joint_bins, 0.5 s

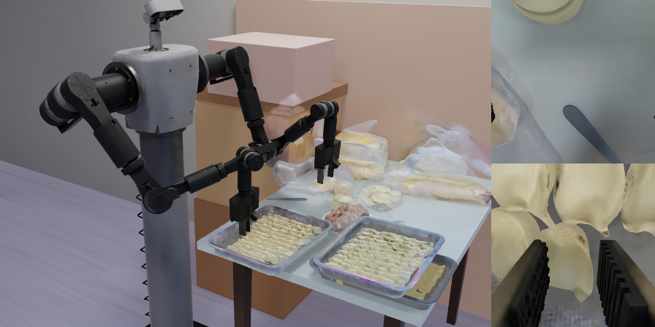R joints -55 100 35 -78 24 105 54, 367 4 35, 0 1 -100, 8 -100 -1, 24. L joints -110 -92 102 -109 -5 131 -14, 473 420 122, -3 -1 -100, -3 -100 1, 80. Camera 1325 -1425 912, -52 78 -34, 83 56 0

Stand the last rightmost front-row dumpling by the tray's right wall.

128 129 127 130 128 126 129 78 128 128 128 128 128 128 128 255
